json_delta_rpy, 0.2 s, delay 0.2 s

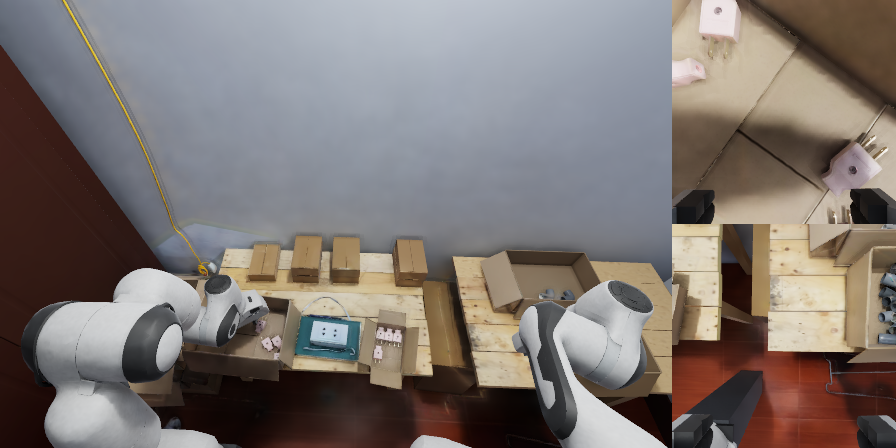R 259 -535 331, 0 2 -100, 2 -100 -2, 78. L 383 283 70, -1 -1 -100, 54 -84 0, 75. Camera -41 -50 1140, 63 3 -77, 5 -100 0

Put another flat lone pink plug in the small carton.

{"left": {"position": {"x": 4.1, "y": -2.3, "z": -7.9}, "rotation": {"roll": 0.6, "pitch": 0.1, "yaw": -2.1}, "grip": 0.99}}
